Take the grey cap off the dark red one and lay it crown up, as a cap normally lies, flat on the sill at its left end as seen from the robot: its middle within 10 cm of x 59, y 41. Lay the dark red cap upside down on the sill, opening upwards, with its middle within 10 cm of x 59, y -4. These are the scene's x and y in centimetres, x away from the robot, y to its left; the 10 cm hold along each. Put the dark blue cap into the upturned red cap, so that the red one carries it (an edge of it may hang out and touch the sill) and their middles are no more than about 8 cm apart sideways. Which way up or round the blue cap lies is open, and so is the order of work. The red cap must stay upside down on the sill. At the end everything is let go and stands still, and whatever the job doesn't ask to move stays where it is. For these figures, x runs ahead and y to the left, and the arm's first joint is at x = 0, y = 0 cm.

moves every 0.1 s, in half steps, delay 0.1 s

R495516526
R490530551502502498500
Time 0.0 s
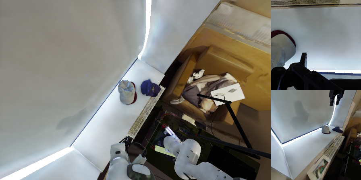C576 R478674203494598519439511421088e599610159

R486544575503502496500
R486542573
R485546579505500497500
R484546583507498497500
R483546588507498497500
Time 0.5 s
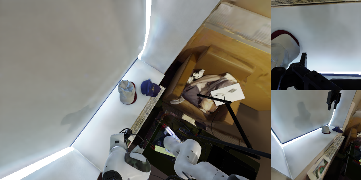C576 R477681213497598519437513423088e593609162

R486538573507498497500
R486540575507498497500
R485540579507498497500
R483542588507498497500
R485532570505498497500
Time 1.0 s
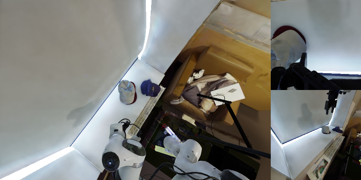C576 R475689225499598521437516424088e587608167

R482532574505498497500
R479532577507498497500
R477536589507498497500
R479530577505498497500
R479534579505498497500
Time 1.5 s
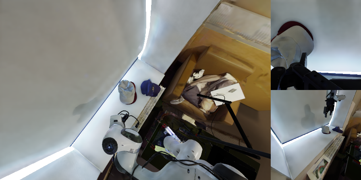C576 R473697238502597523436519425088e580609173

R476536583505498497500
R475540591507498497500
R477532577505498497500
R476534581505498497500
R476536585507498497500
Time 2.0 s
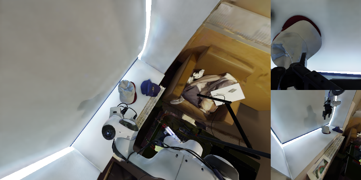C576 R471705250504597524436521426088e572610181

R474540593507498497500
R477532579505498497500
R476536581505498497500
R474536585505498497500
R474540593507498497500
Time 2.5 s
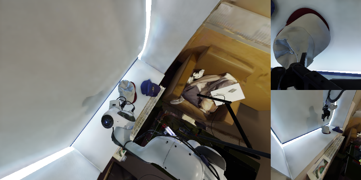C576 R468713263507596526435524428088e565613189

R478530575507498497500
R477534579505498497500
R476536583505498497500
R475538589507498497500
R476534581507498497500
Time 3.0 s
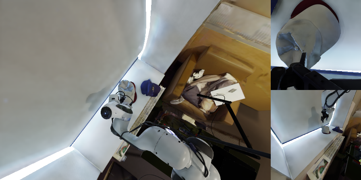C576 R466720275509596528435527429088e558618197

R478532575504498499500
R479526567504498499500
R482520562504498499500
R483516556506496499500
R485512548506496499500
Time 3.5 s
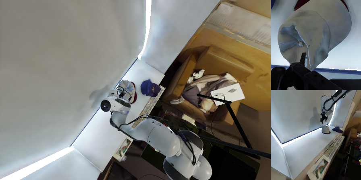C576 R464726286511595529434528430088e552623203

R486510542504496499500
R489508539
R491506537
R493506535
R493506535504496499500
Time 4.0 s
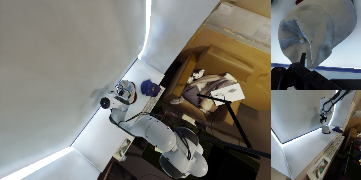C576 R463729290511595529434529430088e549626206

R492504529504496499500
R493500525504496499500
R494498521
R497496518
R497494518
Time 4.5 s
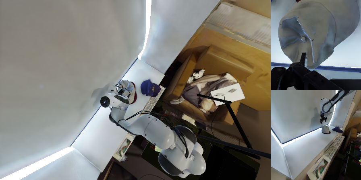C576 R462730292511595529434529431088e548628208

R499494516
R497496514
R498498510
R499500506
hold
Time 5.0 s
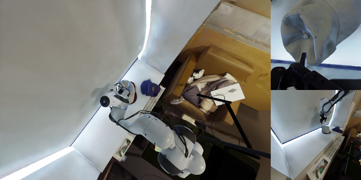C576 R462730294511594531435531430088e548628208

hold
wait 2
R493526513513506498500
R488552528525510499500
R487558528525512499500
R483574527529516497500
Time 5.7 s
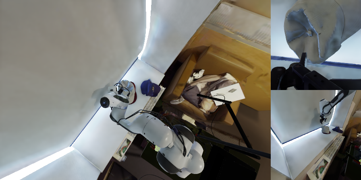C576 R461732298512592537435536433088e546630209

R480578531533518498500
R480560529531518500500
R479564535528516501500
R482560541528516501500
R487548538522514502500
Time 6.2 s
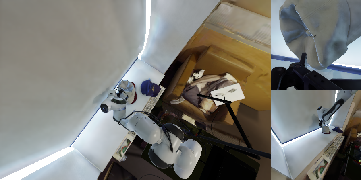C576 R459746303517584552432548445088e537638210

R491544537516510501500
R496538534512508502500
R498532532509506504500
R497520524507506503500
R499518518506506503500
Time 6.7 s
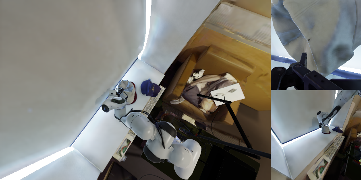C576 R459755309520580557430553451088e532645212

R499514514504504503500
R499514514504504503500
R499514514504504503500
R501514515504504503500
R501514515503504505500
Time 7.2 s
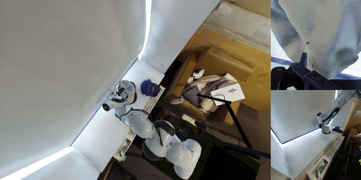C576 R460758312520579558430553452088e531648213

R502514513501504504500
R500510510501504504460
R499506506501504504460
R497502504502504502460
R498500502502504502460
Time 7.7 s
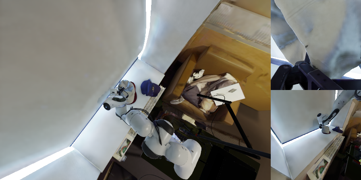C576 R460760313520579558430553452072e530650214

R498500500502504502460
R500500500502504502460
R500500500502504502460
R500500500502504502460
hold
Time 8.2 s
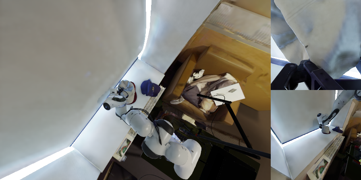C576 R460760314520579558429553453065e530650214

hold
hold
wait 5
R500454492
R499408485
R491384460500494498490
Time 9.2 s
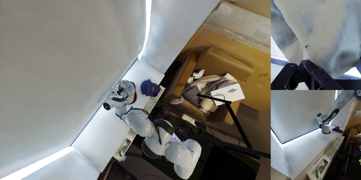C576 R459759314519579559428552454065e531649214

R490374433499490496490
R487406406495482493490
R493444387494478491490
R498474382494474491490
R509488408496480491490
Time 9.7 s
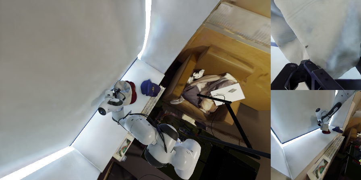C576 R452744305515578561431552450064e533641208

R507492412495480493490
R502490413497478495490
R494490403497474495490
R498488416496478497490
R497488410496478497490
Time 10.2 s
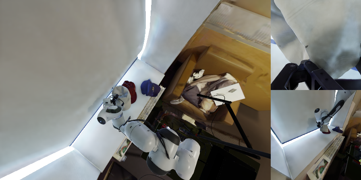C576 R448746290511578562440555441064e534637202

R495486407498478498490
R490488400498476498490
R496486416498480500490
R496488412496478499490
R495488411496478499490
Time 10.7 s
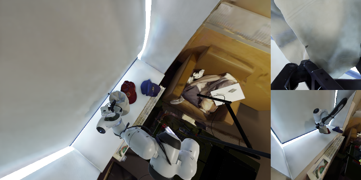C576 R442747275504578563449556435064e534634197

R492488405496476497490
R497486418498480498490
R496486416498478498490
R495486411498476498490
R492488405498474498490
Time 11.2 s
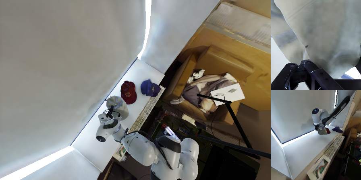C576 R437748261498578563459556429064e534632193

R499486420498480498490
R497486418498478498490
R496486416498478498490
R491488409498474498490
R497488422498478498490
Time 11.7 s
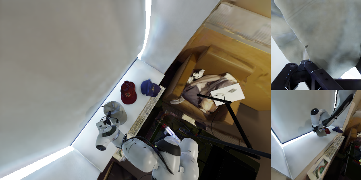C576 R432749246491578562469557424064e534631189

R495488420498478498490
R493486417498476498490
R491486409496474497490
R496486424498478498490
R496486424499476496490
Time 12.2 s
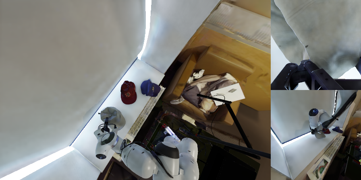C576 R427750231484578560479557420064e534630186

R493486421499474496490
R490488413499472494490
R496486426499476494490
R492488423499476494490
R491490421499474494490
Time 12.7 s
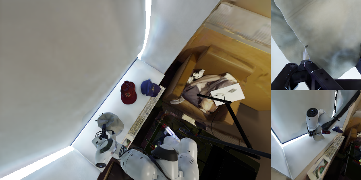C576 R422750216478579557489556418064e533630182

R486492416501472494490
R489492431501476494490
R485496428501474494490
R480498423499474494490
R473500416499472494490
